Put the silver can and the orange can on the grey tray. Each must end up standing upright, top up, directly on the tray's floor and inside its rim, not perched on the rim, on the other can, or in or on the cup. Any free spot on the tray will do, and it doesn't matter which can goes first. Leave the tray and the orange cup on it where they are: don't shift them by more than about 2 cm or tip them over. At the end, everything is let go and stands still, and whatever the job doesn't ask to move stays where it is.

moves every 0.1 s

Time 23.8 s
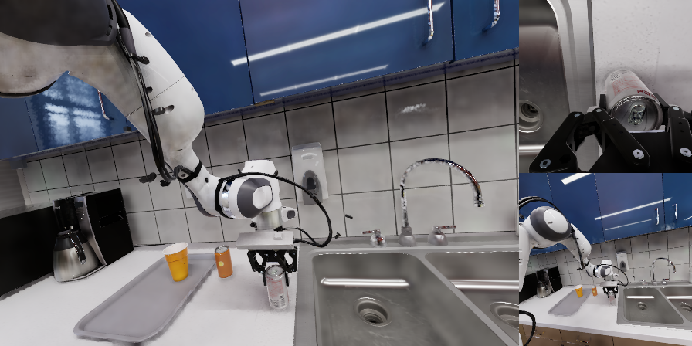C505 R500589379500600501403500524058e445455299

R499500499500500500460
R499500499500500500460
R499500499500500500460
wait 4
R500490500
R501479500
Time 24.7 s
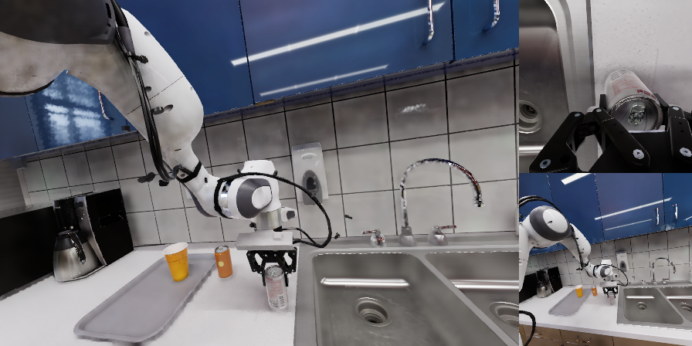C505 R499589379500600501403500524058e444455298

R501460500
R501443500
R501451499
R503465499
R504482499
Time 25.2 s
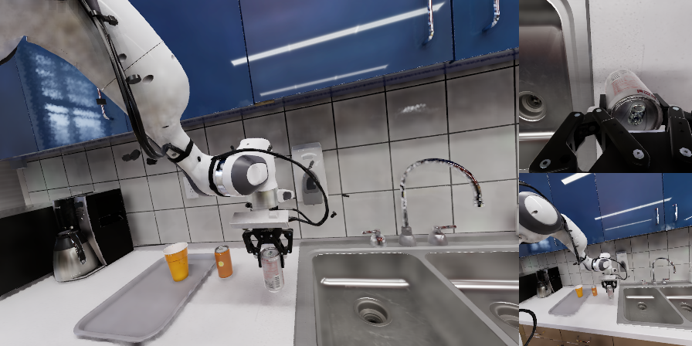C505 R498575379499600503403498524058e441450292

R505495498497500499490
R505500498497500499490
R506499500
R506499502
R505499503
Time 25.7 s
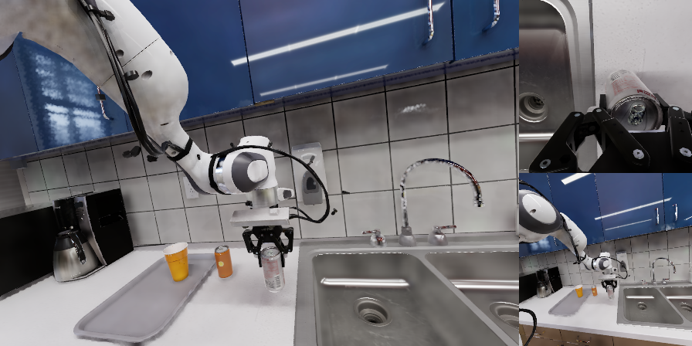C505 R499574378499600501403499523058e441450291

R504499504
R502500504
R501501503
R500502502
hold
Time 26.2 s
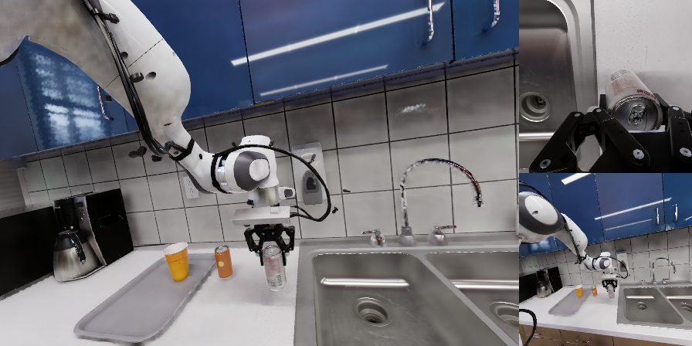C505 R500574379500600500403500524058e441450292

hold
hold
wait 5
R488499502
R477499505
R463499508
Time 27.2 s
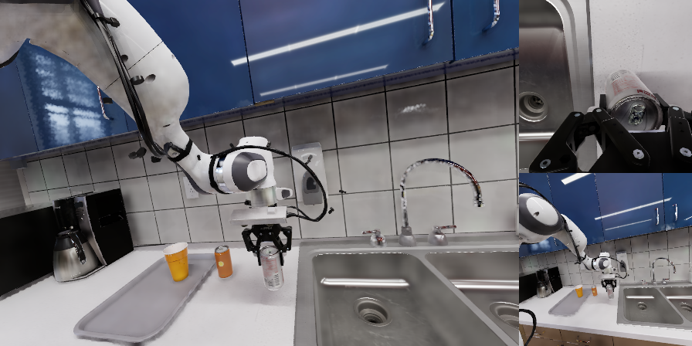C505 R497575381500600500403500524058e441451293

R454499508
R454499505
R452497503
R453496502
R456496501
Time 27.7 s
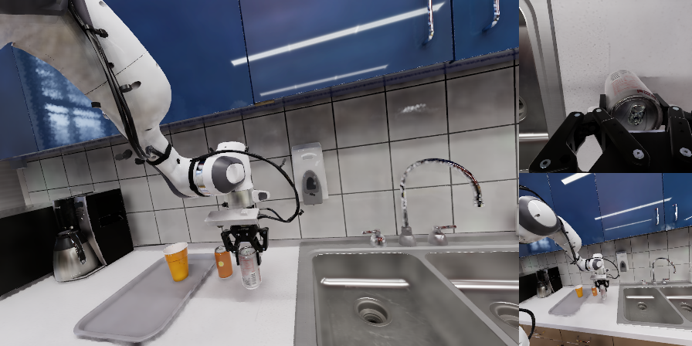C505 R480575386499600499403500524058e436450293

R455496502
R454497502
R457497502
R456498503
R455498504
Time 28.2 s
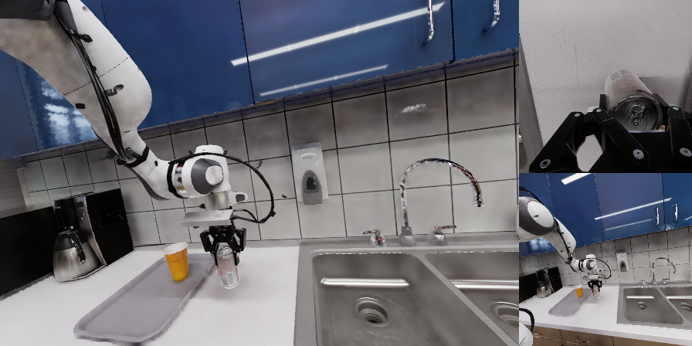C505 R464575389499600498403500524058e432449293

R458498504
R457498504
R456498505
R459498504
R458498505
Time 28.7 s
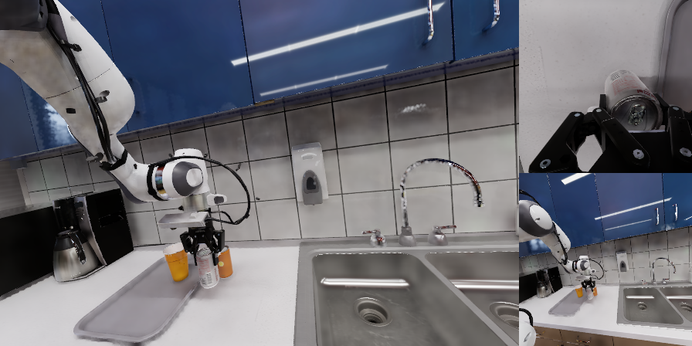C505 R447575393499600498403500524058e429449293

R457498505
R460498506
R458498507
R457498509
R460498510
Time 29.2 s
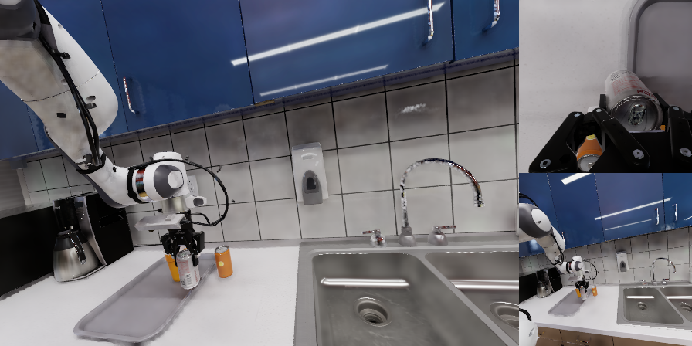C505 R431575395500600498403500524058e425449294

R459498512
R458499513
R460501513
R458503514
R456504515
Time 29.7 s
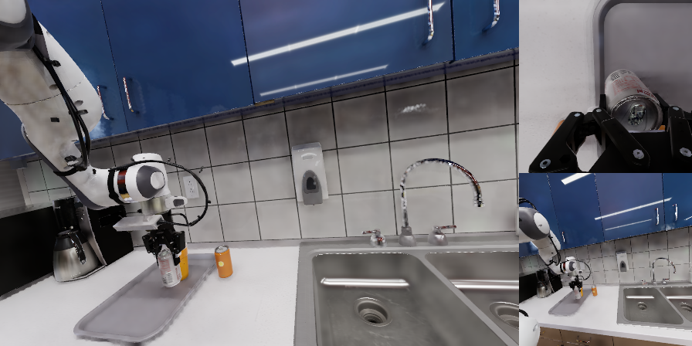C505 R417573399500600500403500524058e422449295

R459504514
R458505514
R457505514
R459505513
R464514511
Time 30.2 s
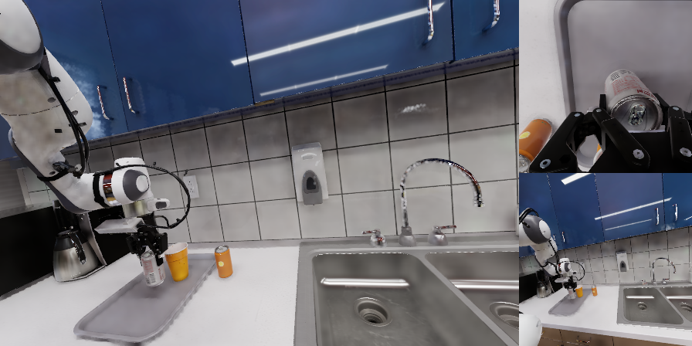C505 R399574404500600501403500524058e418452299

R470520509
R476524508
R482522508
R488521508
R492519508
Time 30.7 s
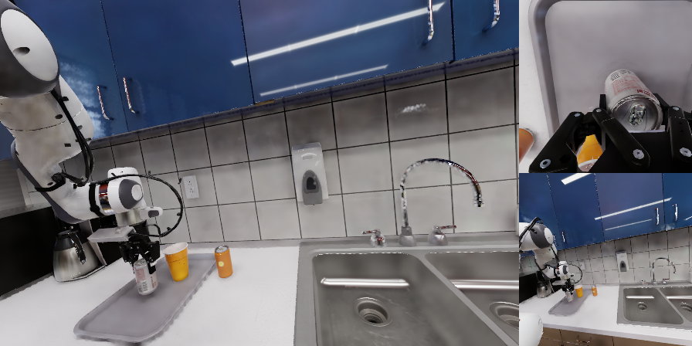C505 R392581405501600499403501524058e416455305

R495517507
R495515506
R495512505
R496511505
R496511505
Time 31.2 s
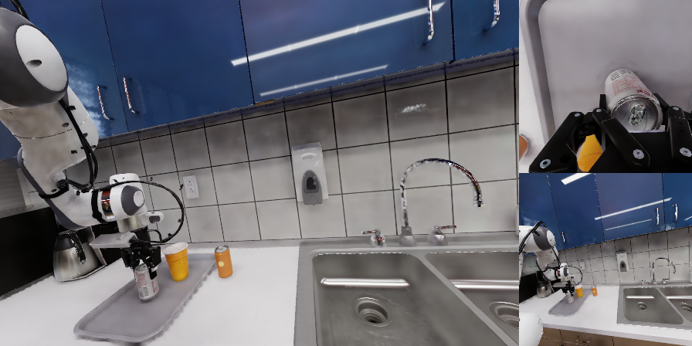C505 R392586405501600499403501524058e416457307

R496511505
R496510505
R496507505
R496505505
R496503504
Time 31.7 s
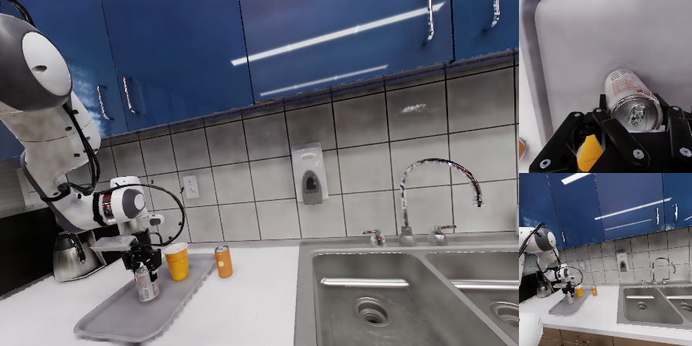C505 R392588405501600498403501524058e416458309

R496502504
R496502504
R497502503
R498502501
R499502500
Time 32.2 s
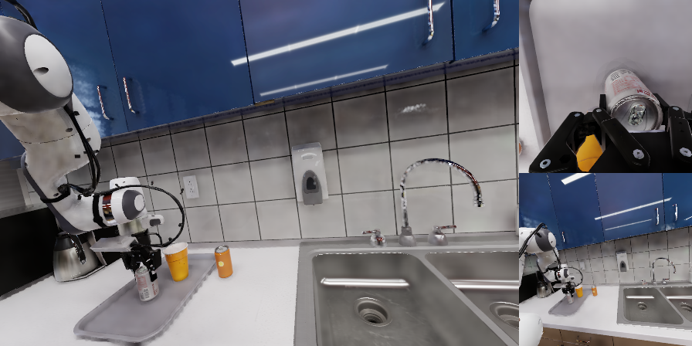C505 R391588406500600500403500524058e416459309

hold
hold
hold
hold
R501500499500500500528
R501500499500500500528
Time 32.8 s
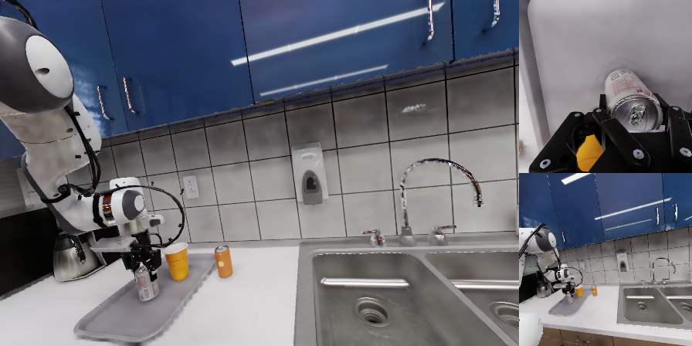C505 R391588406500600500403500524062e416459309

R501500499500500500528
R500500498500500500521
R500500498500500500513
hold
hold
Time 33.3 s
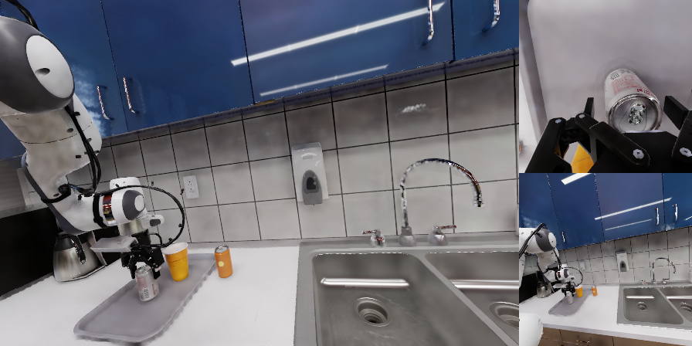C505 R391588406500600501403500524086e416458309

R501500498
R501500498
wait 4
R500487499
R500474499
R505455500
R509440499
R521445502
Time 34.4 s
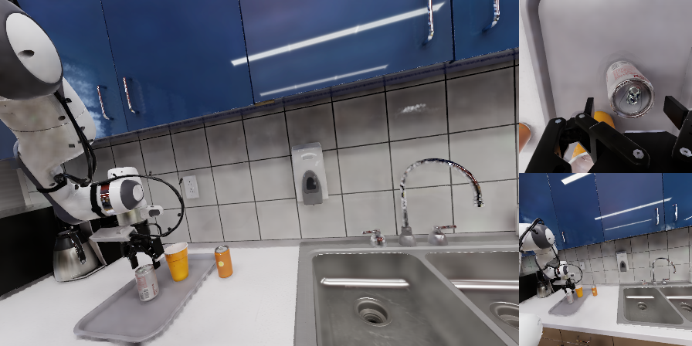C505 R392580408500600503403500524086e417456305

R531455505497500500500
R535470507496499501500
R538485510496498502500
R539493513496498502500
R538497513496497503500
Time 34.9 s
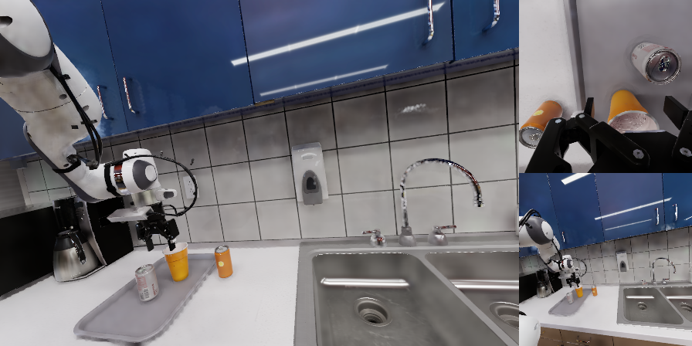C505 R406568410503600503404502526086e420452300

R538499515496497503500
R537501517496497503500
R536503518496498503500
R536505520497498503500
R537505520497497503500
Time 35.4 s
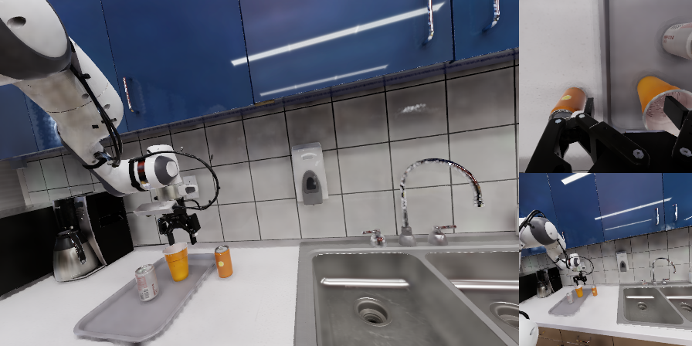C505 R425567415503600503404502527086e425454303

R537505520497497503500
R538505521496497504500
R537505521496497504500
R535505521497497504500
R523504517497497503500
